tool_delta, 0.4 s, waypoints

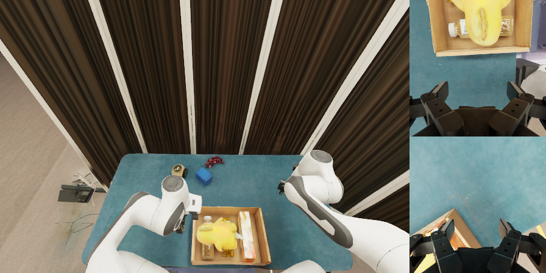R 407 846 389, 0 100 0, 85 0 -53, 66. L -97 865 293, 2 100 0, -7 0 -100, 85. Camera 1120, 0 73 68, 100 0 0

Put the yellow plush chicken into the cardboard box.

R500500500500499500501 L462495479500498500501
